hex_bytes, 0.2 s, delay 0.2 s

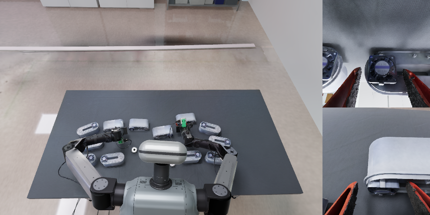R 181 1255 705, -14 50 86, 99 -1 16, 57. L -281 1255 654, -10 79 61, -99 -1 -15, 57. Camera 1303, 2 82 57, 100 -2 0

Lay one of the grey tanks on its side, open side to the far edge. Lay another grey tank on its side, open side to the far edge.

84F7CD73380D7FF7FC6B58157E57187FC8017F56A5
